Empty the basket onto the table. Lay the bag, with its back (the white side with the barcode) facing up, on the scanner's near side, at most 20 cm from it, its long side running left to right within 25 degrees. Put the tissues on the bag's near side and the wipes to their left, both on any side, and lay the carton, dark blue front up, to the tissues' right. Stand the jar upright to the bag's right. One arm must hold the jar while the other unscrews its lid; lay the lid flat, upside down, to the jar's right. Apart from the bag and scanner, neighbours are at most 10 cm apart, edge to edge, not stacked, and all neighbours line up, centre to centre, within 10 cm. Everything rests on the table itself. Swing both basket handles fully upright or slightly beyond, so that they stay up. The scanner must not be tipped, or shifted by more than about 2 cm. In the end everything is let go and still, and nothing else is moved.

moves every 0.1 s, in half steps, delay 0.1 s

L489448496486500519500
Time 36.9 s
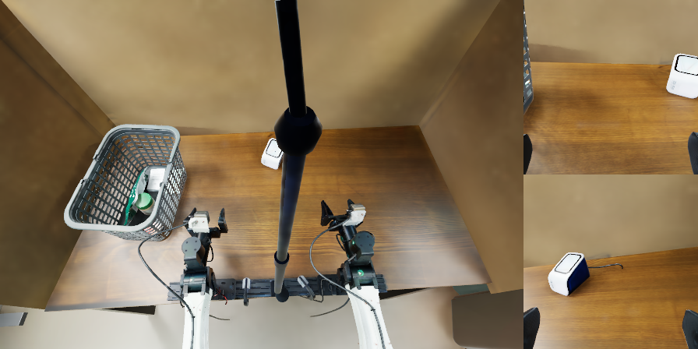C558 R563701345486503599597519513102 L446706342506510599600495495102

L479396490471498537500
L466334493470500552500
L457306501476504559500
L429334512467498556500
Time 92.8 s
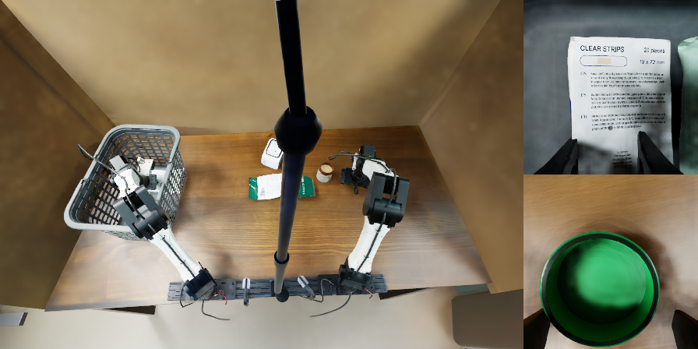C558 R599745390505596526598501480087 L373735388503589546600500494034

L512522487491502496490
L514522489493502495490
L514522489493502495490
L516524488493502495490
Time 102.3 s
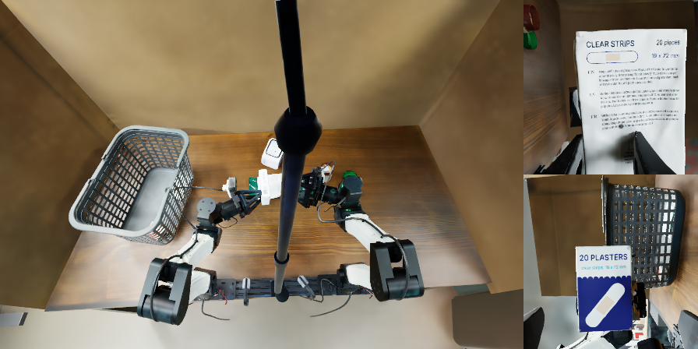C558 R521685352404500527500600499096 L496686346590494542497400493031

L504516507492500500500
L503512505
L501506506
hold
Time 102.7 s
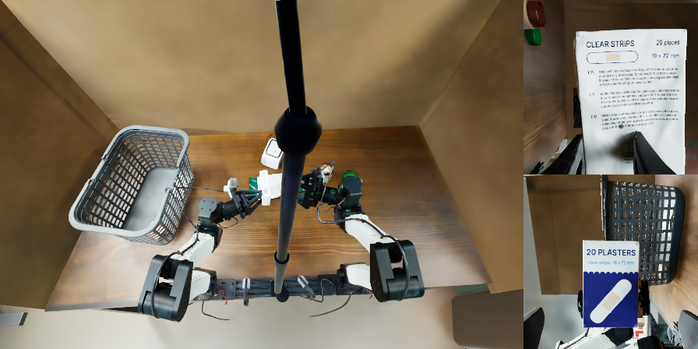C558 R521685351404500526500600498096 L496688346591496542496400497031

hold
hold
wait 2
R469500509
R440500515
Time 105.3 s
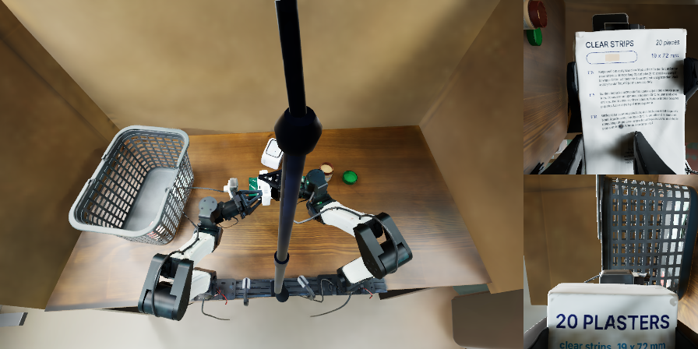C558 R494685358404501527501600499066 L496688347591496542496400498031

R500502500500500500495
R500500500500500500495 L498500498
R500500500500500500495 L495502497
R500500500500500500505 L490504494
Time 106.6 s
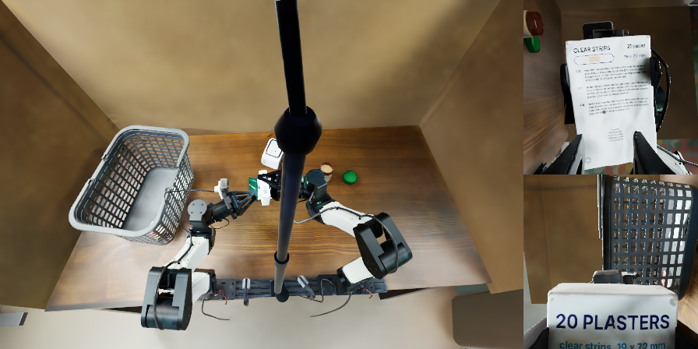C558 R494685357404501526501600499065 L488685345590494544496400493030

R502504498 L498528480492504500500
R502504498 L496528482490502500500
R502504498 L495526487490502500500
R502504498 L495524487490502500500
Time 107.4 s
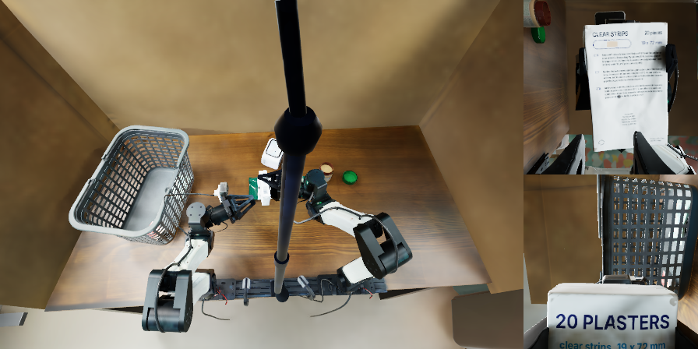C558 R494685357404501526501600499065 L488688342591495542496400497030

hold
hold
hold
R533510499499506494500 L457492501510492506500
R567522498497512488500 L416484500518486515500
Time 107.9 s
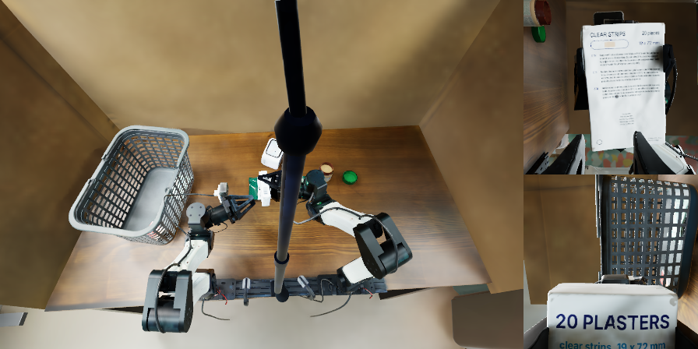C558 R494686357404503526502600498065 L487689343590496543497400498030

R586552510500528463500 L401460518536476531500
R587568522506540441500 L413436533553472546500
R588580526519538418500 L414404548570470567510
R598584538529534399500 L410400555573464578510
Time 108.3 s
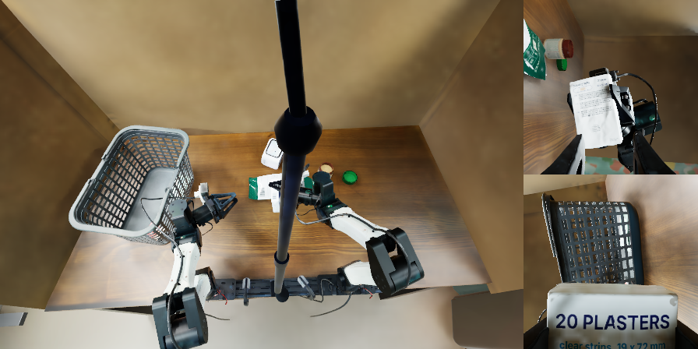C558 R507701356412531536525595481065 L470687346582505557508400498033

R605568540535518388500 L399404551570462593512
R608546542537504381500 L388410547560462604507
R609536531529486381500 L375416536548468616510
R611540519518474379500 L367422529540472626507
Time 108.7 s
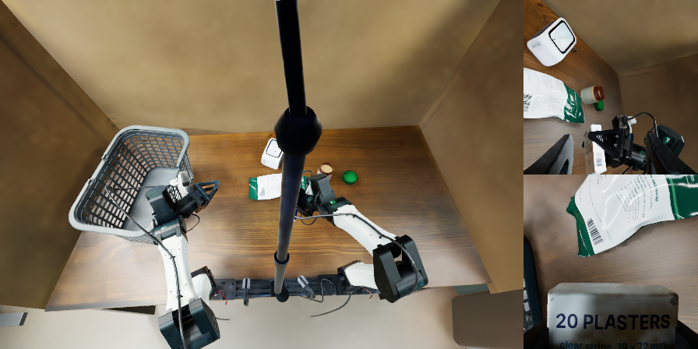C558 R524720354447574541573564478065 L455676351565522573544411488048

R605556512507464384500 L360430514528486635510
R601568504498458388500 L355442501510494637507
R566570512502468426500 L346460487492512639500
R534566523508482461500 L341478478475524637500
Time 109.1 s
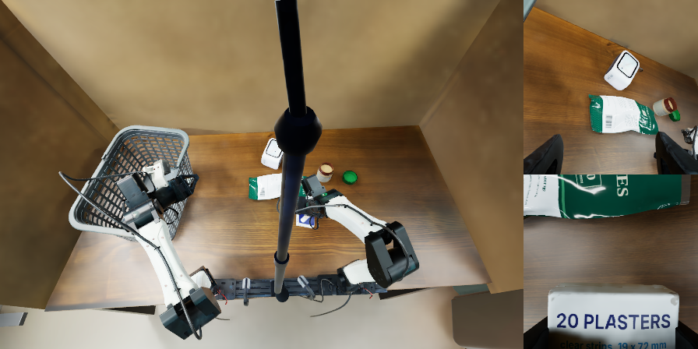C558 R540733351491595531599512493065 L435667350538550578584446493060

R514556517509492484500 L373512501477528611500
R511560495497496488500 L408540527482528584500
R507536494498498492527 L448538524487518552500
R502518500499498494527 L471516517493512532500
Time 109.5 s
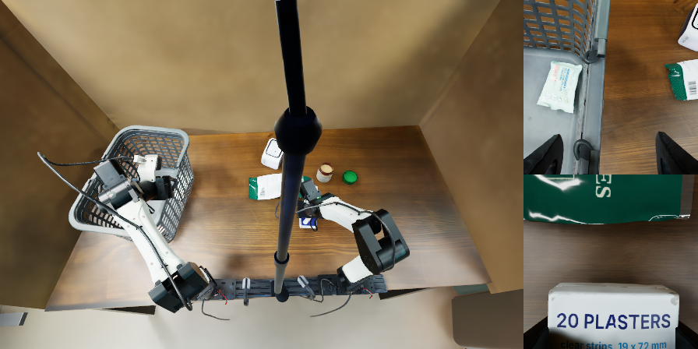C558 R543743354499594534600501499072 L418670350516573567599488489060

R500506500502498498514 L490498508498508521500
R498504500 L496494509501508514500
R498504500 L498492511502506510500
L500492510502506508500
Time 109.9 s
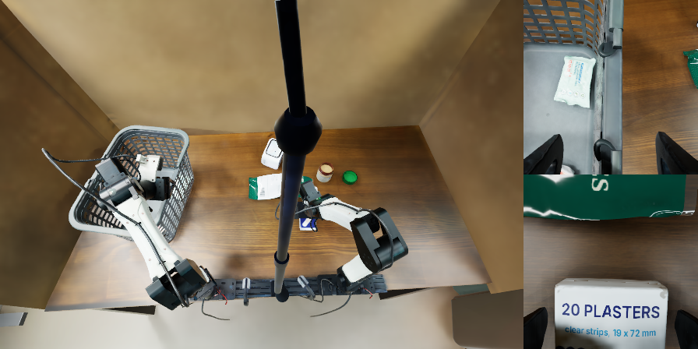C558 R544744354500594534600500500091 L415672350512576564599496487060

R498478500 L498492511503504505500
R498456498 L498492509503504505500
R495430505 L497492507
R486402528511500506500 L498494502
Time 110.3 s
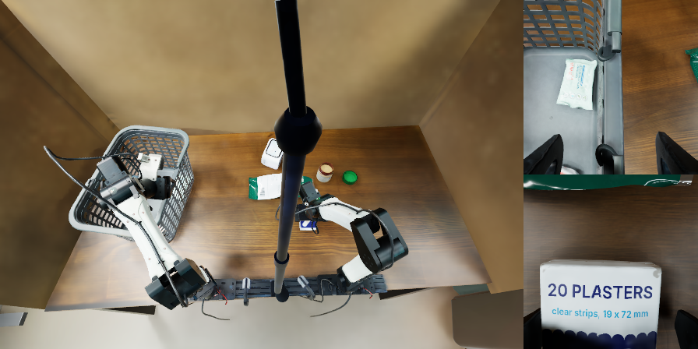C558 R545744350503596528600497500091 L415672351511576565599499484060

R483394534516502507500 L500496502
R486400528513502505500
R534392523519502510500
R579382526526502515500
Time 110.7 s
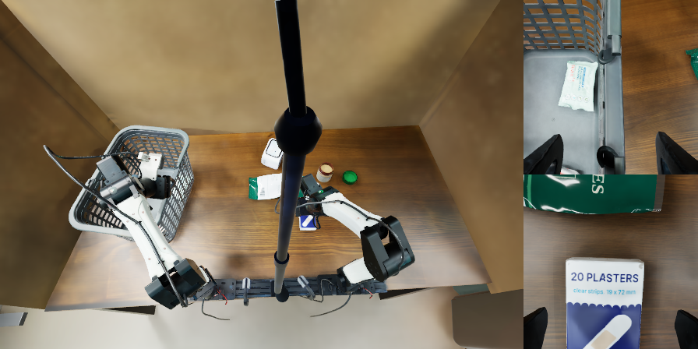C558 R545732351503595530600497500091 L415672352511575565599500484060

R617368521538502514506
R623366512543496511506
R622372496545492500508
R620378486545492492505
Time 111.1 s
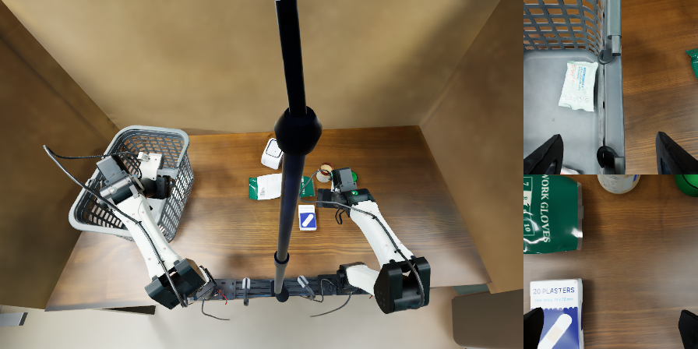C558 R566712354502588548600502492098 L415671352511575565599500484060

R599394482542490485500
R580406480536490480500
R539436489524486487500
R510458500515488493500
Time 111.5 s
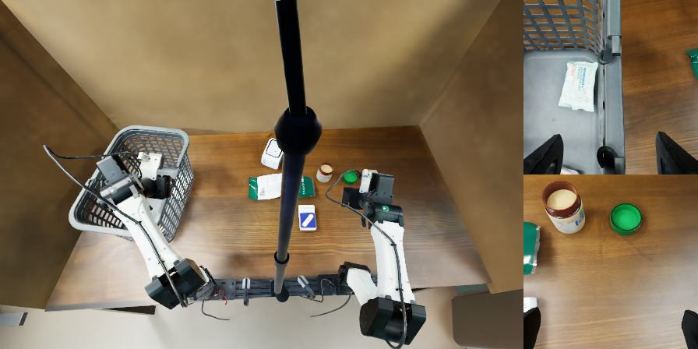C558 R585698350511576564599495489101 L415671352511575565599500484060

R495472505510488500500
R495474505511494502500
R495474505509496502500
R497474505509496504500
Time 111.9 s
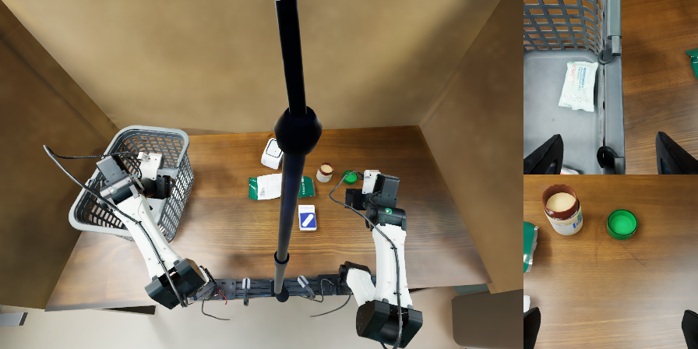C558 R585697350510574566599492493101 L415671352511575565599500484060

R497476505509498502500
R497478505509498502500
R498484502
R500490502
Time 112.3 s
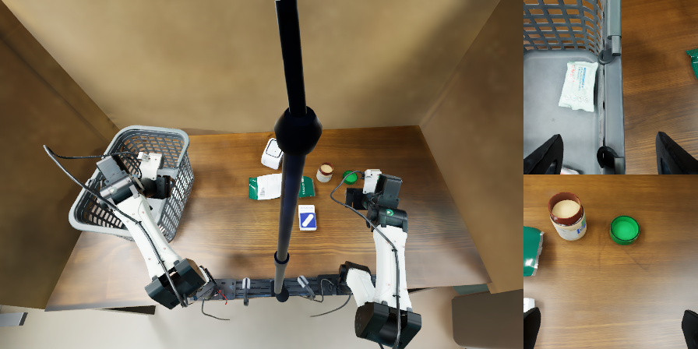C558 R585695350508572568600494495101 L415671352511575565599500484060

R500496502
hold
hold
hold
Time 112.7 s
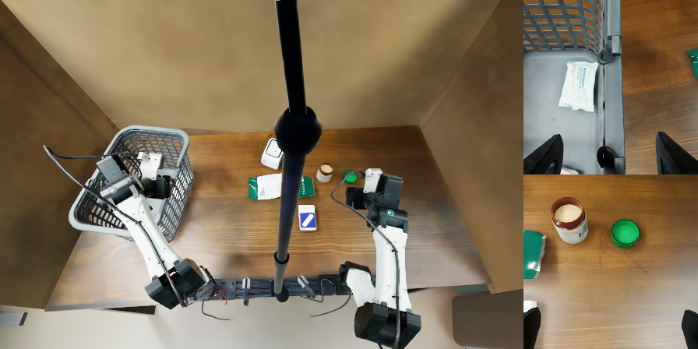C558 R585694351508572569600494495101 L415671352511575565599500484060

L504516520
L509534539
L512556546495498495500
L513580542488494490500
L508580535486494491500
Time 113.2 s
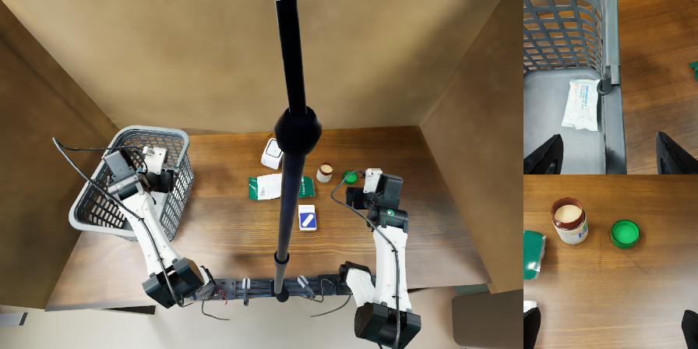C558 R585694351508572569600494495101 L417672360511572569598504481060

L508574529486494493500
L503554512489494494500
L502542498489494494500
L498532490489494496492
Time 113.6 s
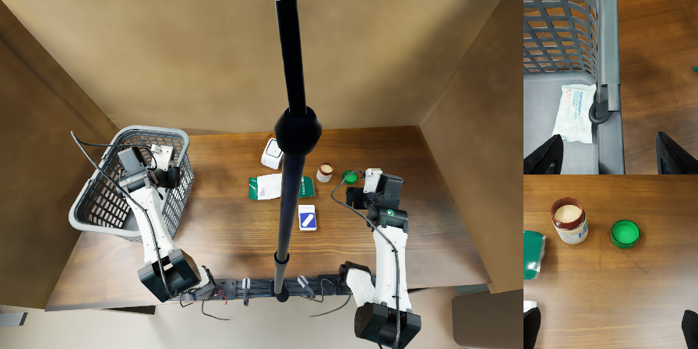C558 R585694351508572569600494495101 L418679366512573568598501482060

L500530492491496498492
L500530492491496498484
L500530492491498498484
L500522492493498497484
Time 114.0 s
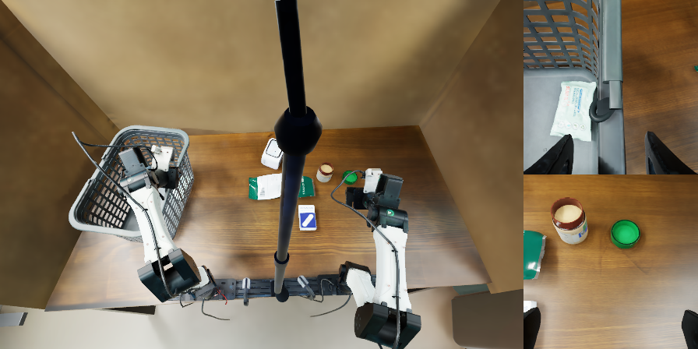C558 R585694351508572569600494495101 L418680365511574567599500483042

L501514496496500499484
L499510496498500498484
L500506498498500500484
L498504498498498500487
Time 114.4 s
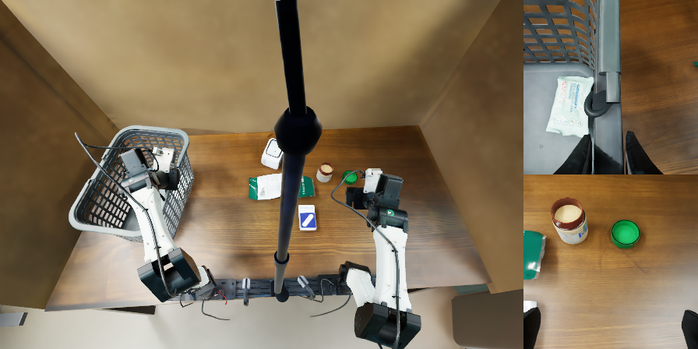C558 R585694351508572569600494495101 L418682365512575565599499483021

L498504498498498500492
L498504498498498500492
L498504498498498500492
L498504498
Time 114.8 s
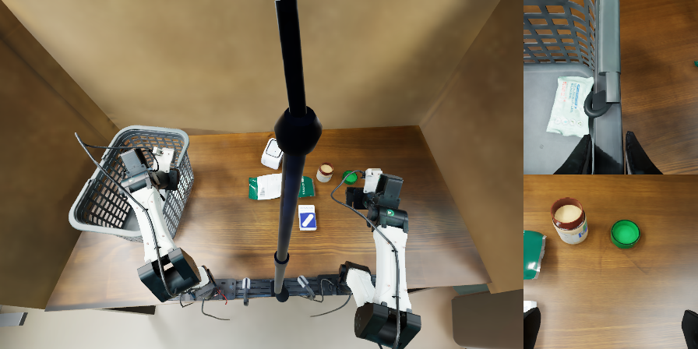C558 R585694351508572569600494495101 L418682365512575565599500483021

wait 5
L494502501
L491502504500496498490
L484502510500494498490
L477502515500492498490
L472502521500490498490
L466502524500488498490
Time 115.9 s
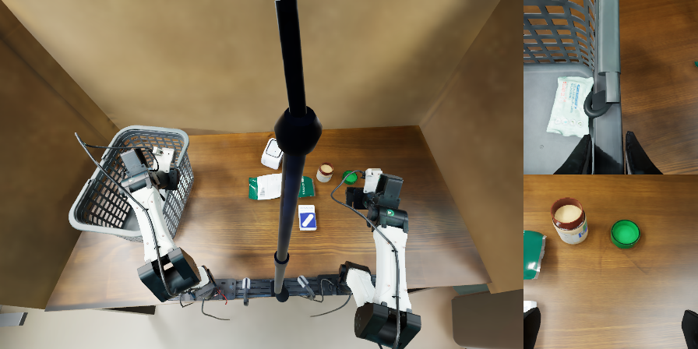C558 R585694351508572569600494495101 L418682365511575565599500483021

L464502522500488498490
L462502523498488498490
L465502518498488498490
L468502513500490498490
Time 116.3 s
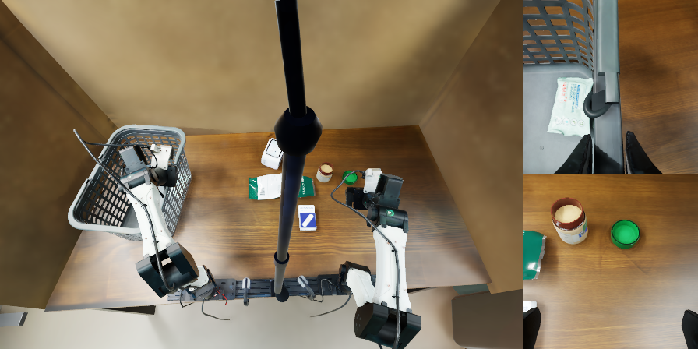C558 R585694351508572569600494495101 L416682368509575566599500486021

L473502508500492498490
L475504508500492498490
L475502508500492498490
L475502508500492498490
L475502508500492498490
L475502508500492498490
L475502506500492498490
L480504504500492498490
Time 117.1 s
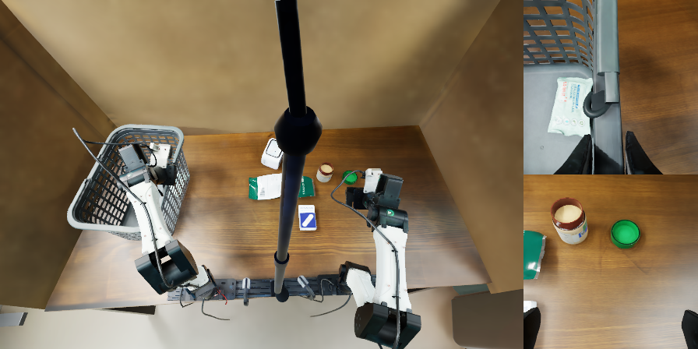C558 R585694351508572569600494495101 L415682369508575566599500487021

L482502502500494498490
L482504502500494498490
L482502502500494498490
L484502501500494498490
L482504502500494498490
L482504502500494498490
L484502501500494498490
L485504499
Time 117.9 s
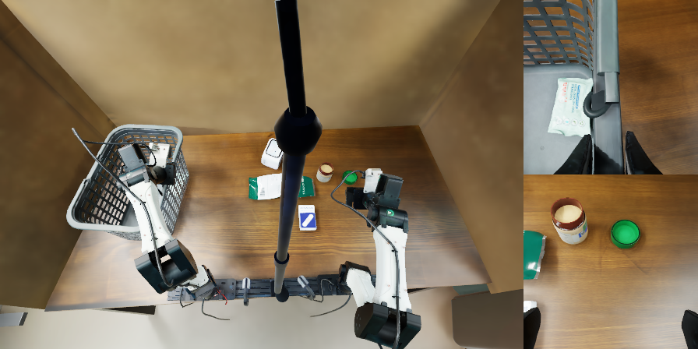C558 R585694351508572569600494495101 L414682370508575566599500488020

L487502499
L487504499
L487504499
L487502499
L487504499
L487502499
L487502499
L487504499
L487502499
L483502498
L479502498
L475500497
L474500495
L481500496
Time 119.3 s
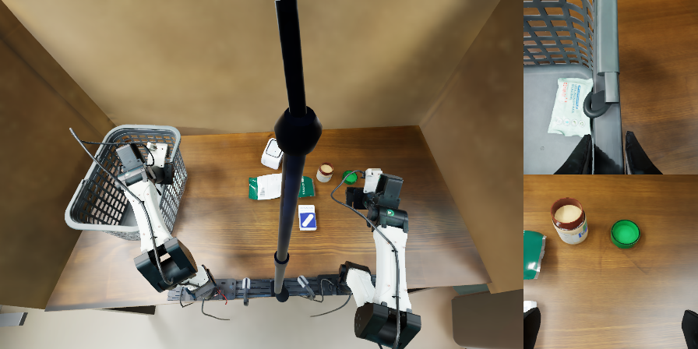C558 R585694351508572569600494495101 L412682370507574566599500489020

L487500495
L491500496
L493500495
L493500495498500498540
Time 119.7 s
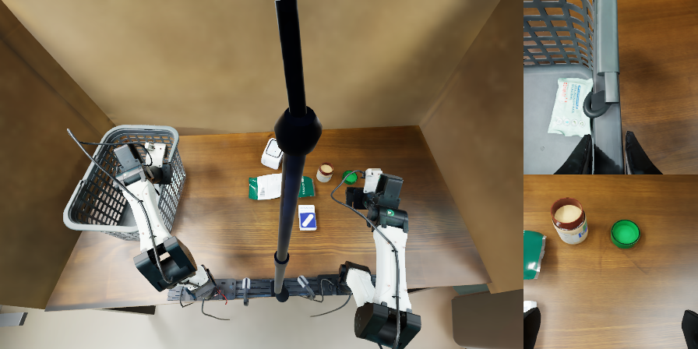C558 R585694351508572569600494495101 L411682370507574567599500490020

L493500495498500498540
L498490498502502500523
L509474504509506502500
L511472504509506504500
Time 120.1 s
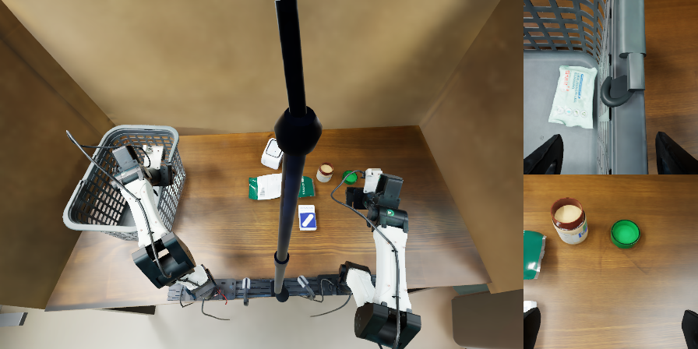C558 R585694351508572569600494495101 L408686369506578563600498494060

L511472504509506502500
L511472504509506502500
L509476502507506503500
L506486501505504503500
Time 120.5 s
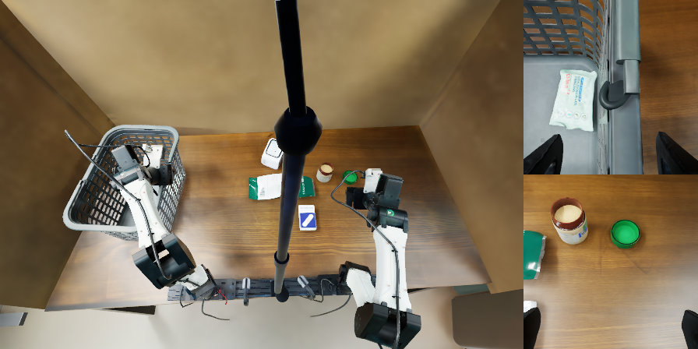C558 R585694351508572569600494495101 L408684369506576565600498493060

L504496501
hold
hold
L500504500
